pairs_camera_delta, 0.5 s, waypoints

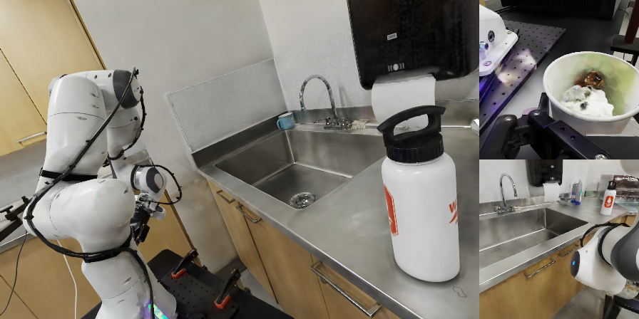R -414 326 805, -16 70 -69, -90 19 40, 82. Camera 400, -32 -90 -31

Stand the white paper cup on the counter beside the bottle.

position x=-2 y=-6 z=-2 rotation rx=-1.1 ry=+0.4 rz=+0.8 grip=+1
